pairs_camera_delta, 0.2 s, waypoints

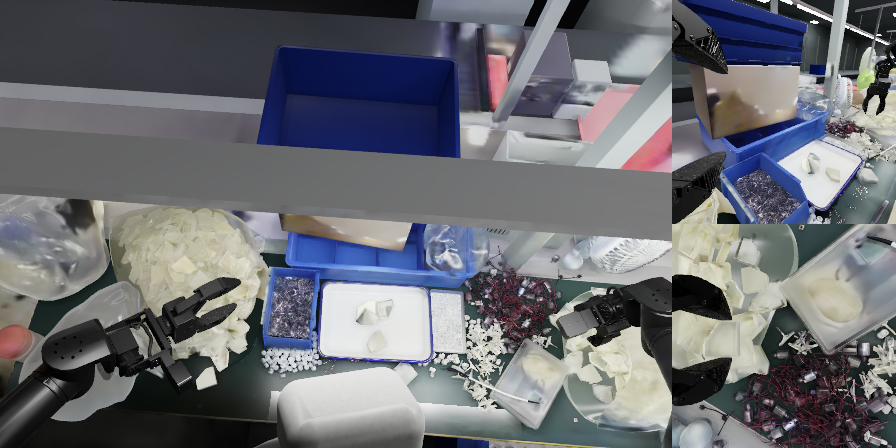R 617 257 1191, 11 39 91, -30 -86 41, 46. L -202 145 1022, 78 -33 53, -25 62 74, 92. Camera 1265, 1 -44 -90

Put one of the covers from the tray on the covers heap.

R: position x=+1 y=+2 z=+3 rotation rx=+0.0 ry=+0.1 rz=+0.0 grip=-12 | L: position x=+0 y=+0 z=+0 rotation rx=-0.1 ry=+0.0 rz=+0.0
